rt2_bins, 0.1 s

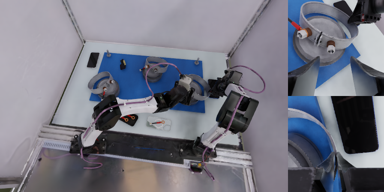R 362 -426 57, 58 4 -81, -36 -88 -30, 5. L 284 -247 156, 65 -66 -37, -62 -75 24, 57. Camera -149 -25 937, 47 3 -88, 3 -100 -1

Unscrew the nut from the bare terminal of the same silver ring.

0 128 128 128 128 128 128 255 129 126 127 137 121 122 89
